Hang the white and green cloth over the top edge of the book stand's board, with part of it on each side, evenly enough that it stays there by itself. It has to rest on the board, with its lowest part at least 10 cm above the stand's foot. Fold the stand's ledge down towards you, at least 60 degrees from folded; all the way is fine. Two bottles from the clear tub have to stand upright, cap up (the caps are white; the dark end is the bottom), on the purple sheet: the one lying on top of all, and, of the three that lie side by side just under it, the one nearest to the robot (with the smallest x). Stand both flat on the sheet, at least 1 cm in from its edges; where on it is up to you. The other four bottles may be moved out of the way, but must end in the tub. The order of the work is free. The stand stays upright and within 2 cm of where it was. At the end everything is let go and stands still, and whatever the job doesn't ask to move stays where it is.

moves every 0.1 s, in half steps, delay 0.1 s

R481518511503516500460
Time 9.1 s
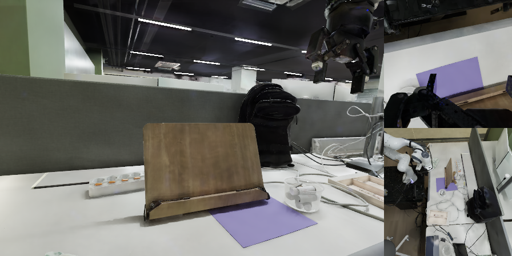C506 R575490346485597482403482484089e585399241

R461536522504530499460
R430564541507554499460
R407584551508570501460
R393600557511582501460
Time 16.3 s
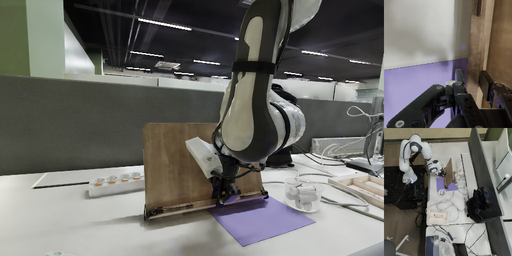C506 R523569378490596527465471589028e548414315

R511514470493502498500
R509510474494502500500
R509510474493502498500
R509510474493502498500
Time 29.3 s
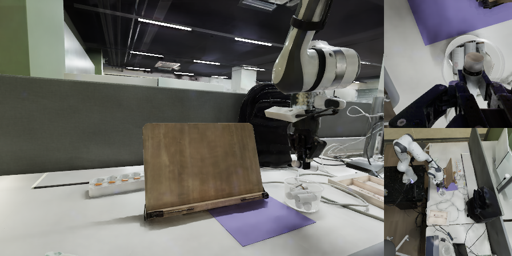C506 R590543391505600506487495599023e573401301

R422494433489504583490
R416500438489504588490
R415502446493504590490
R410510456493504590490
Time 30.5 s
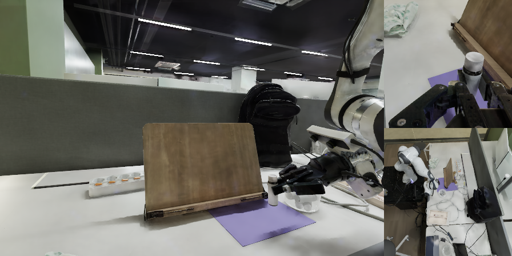C506 R554552365407537501500499600023e590417321

R487576524496502520490
R494552526496500514490
R497536524498500510490
R497530521498502510490
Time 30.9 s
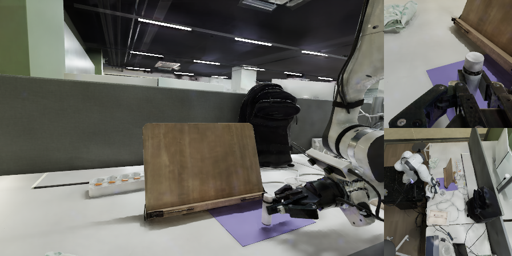C506 R552564365405530500500499600023e595430331

R497528518496502508490
R497522515496502508490
R496516514496502508490
R496514514496502508490
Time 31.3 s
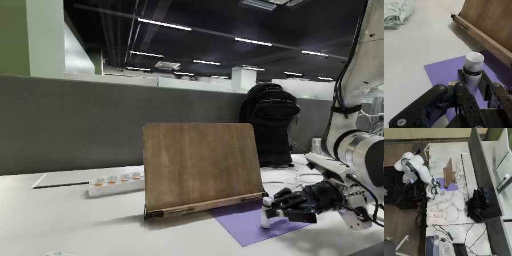C506 R553566366404530500500499600023e595432333

R496514514495502507490
R496514511495502507490
R498514510497502505490
R498514507
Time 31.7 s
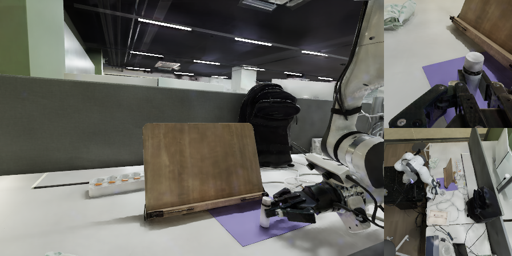C506 R552566366404527500500499600023e596434334

R498514507
R498514507
R497514505
R498514504
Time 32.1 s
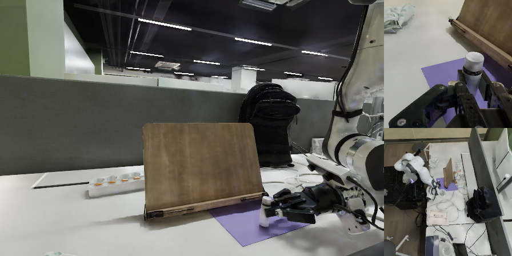C506 R552566367403525501500499600023e597435334

R498514504
R498514504
R498514504
R498514504
R498514504
R500514503
R500512503497502497515
R500512503497502497515
R500512503497502497515
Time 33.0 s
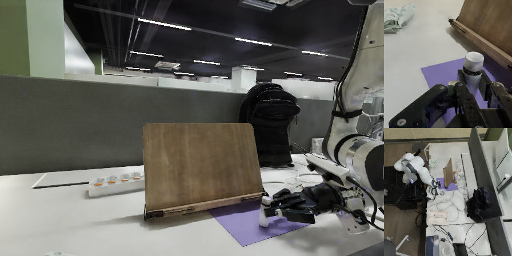C506 R552566367403525501500499600026e597435335

R500510500496500495509
R523492499
R544472499
R560432499499492480500
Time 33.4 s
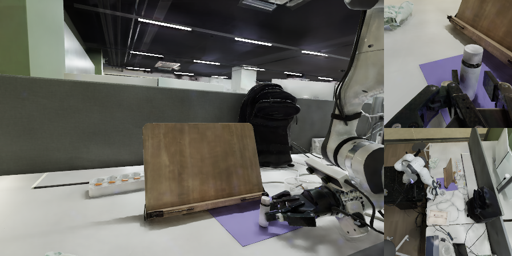C506 R553569368403526501501500600038e597436335

R569396491500484466500
R564364492506468445500
R553344492513456429500
R539354493522442424500
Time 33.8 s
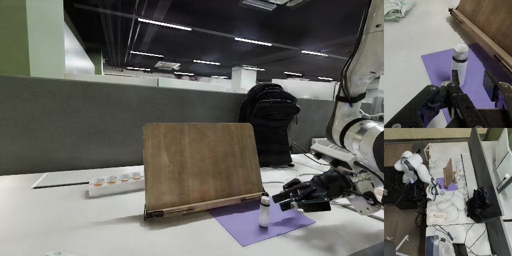C506 R564560370409540495494499600038e594427329

R530372493527432427500
R530404493532426433500
R539432493532422439500
R547452497533420443500
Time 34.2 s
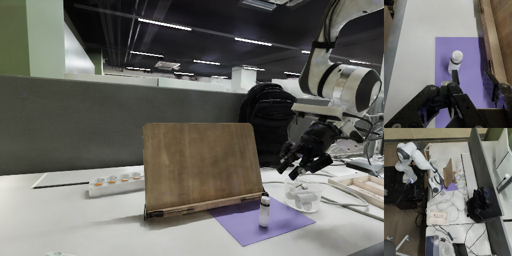C506 R568543375434571476459493591038e581409314

R552460500534418447500
R555466506536414456500
R556468510538410465500
R555474509538404473500
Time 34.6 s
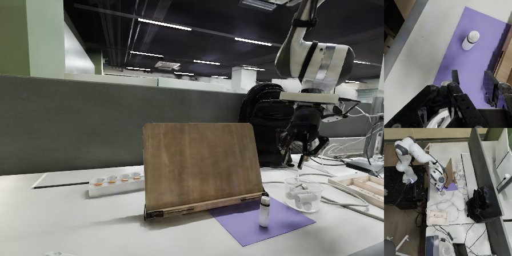C506 R574538378467589470425494566038e576404306

R556478505538402480500
R554484499538400486500
R553488497538398492500
R550490494536396496500
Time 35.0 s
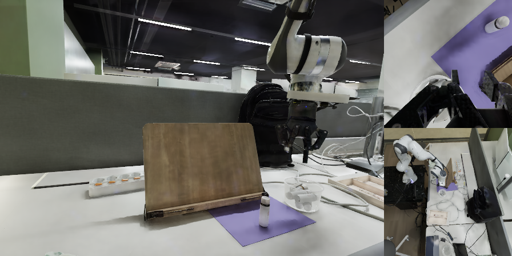C506 R581537383489597478403494524038e574401302

R547492494533394498500
R544496494531394502500
R544498494529394504500
R541502496528392508500
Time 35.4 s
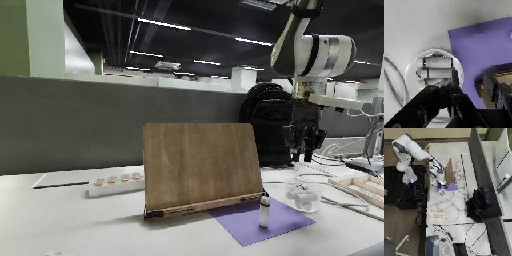C506 R586538387496600491404494473038e575400299

R536504499525392511500
R527508501521394516500
R522512505521394519500
R521520509520394520500
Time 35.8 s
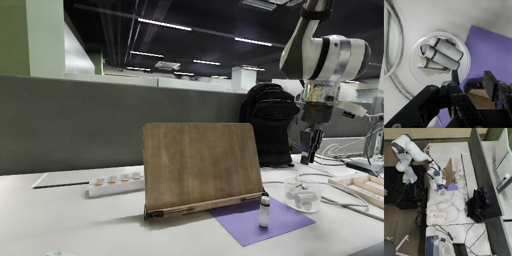C506 R591539388492600500430494429038e577400299

R520526514517394520500
R518532519515392521500
R515538521513392521500
R509546513507402523500
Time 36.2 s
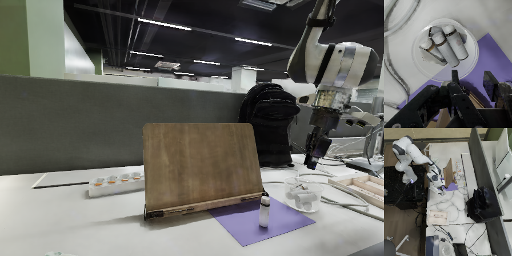C506 R594543390482598502475498403038e580402303

R505554509504412523500
R501540504500440518500
R498522501500462513500
R496504501499478508500
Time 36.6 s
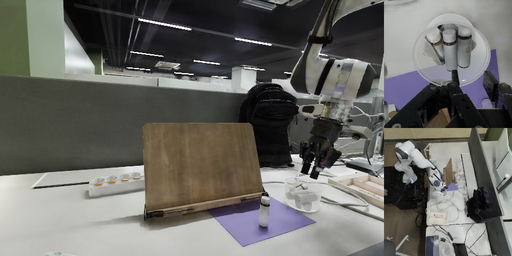C506 R596551392474597496512499401038e584407311

R495490497500486506500
R495486494500490506500
R497486490500492506500
R499488490500494506500
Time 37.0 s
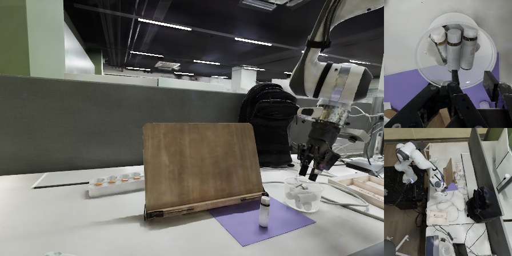C506 R595552393473596495518499402038e584409313

R501488492
R499490493
R497492497
R496496498
